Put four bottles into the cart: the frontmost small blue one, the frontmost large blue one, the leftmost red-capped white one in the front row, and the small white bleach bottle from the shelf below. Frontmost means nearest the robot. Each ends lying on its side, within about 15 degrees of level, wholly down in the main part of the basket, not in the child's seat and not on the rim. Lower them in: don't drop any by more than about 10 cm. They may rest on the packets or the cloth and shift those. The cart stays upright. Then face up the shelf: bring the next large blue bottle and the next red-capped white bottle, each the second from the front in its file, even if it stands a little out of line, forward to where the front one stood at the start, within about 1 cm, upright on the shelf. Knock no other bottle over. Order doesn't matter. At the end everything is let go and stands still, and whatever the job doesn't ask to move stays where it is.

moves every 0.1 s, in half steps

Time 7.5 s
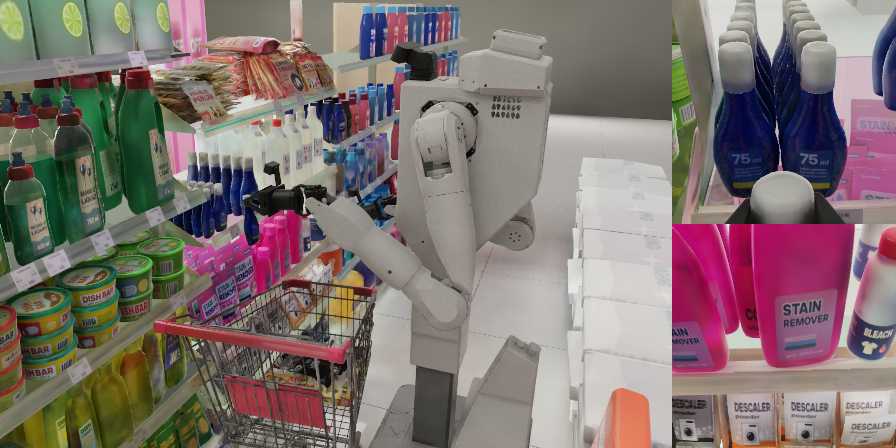C520 R504681769414537534538502593089e650671705 L441624645410516541542501591023e574677593

L535570481487506479490
L534568484487506479490e536474431
L535566486488506481490e532470426
Re506500515 L536568483483506481490
Re506500515 L535570481485506480490
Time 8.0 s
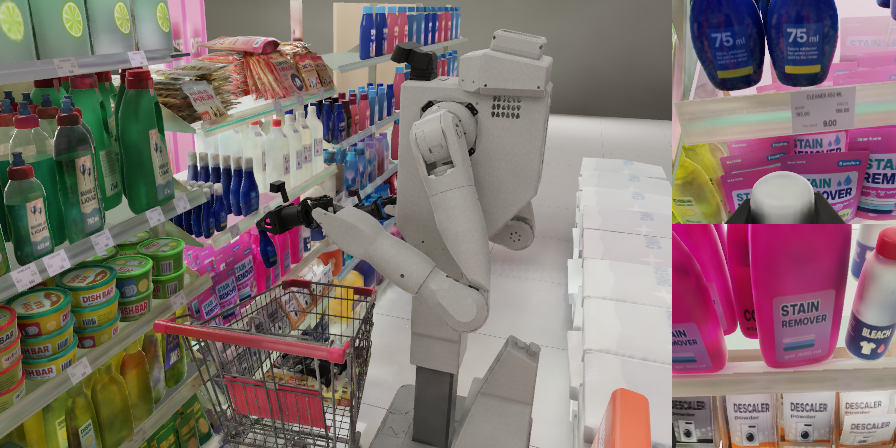C520 R504681769414537535538502592089e650671706 L449640642417535543547503588023e583671579

L535568481487506479490
L534570482487508479490e524464436
L534572482486508477490e515458427
L534574482485508478490
L531574481485506480490
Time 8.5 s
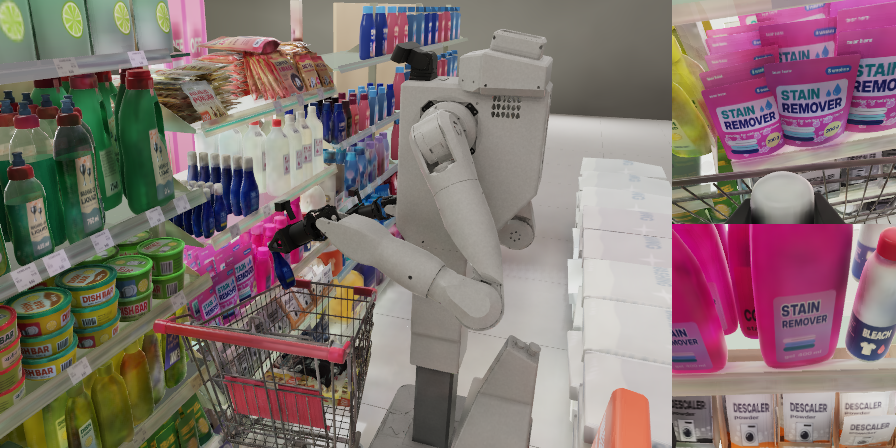C520 R504681769414537534538502593089e651671707 L458656638427553543553504585023e587663565

L530576483486506477490
L529578486486506477490e491462441
L528578489485508478490e482458434
R501504513502498504500 L523576486483510479490
R500506526503496507500 L520580485484508476490
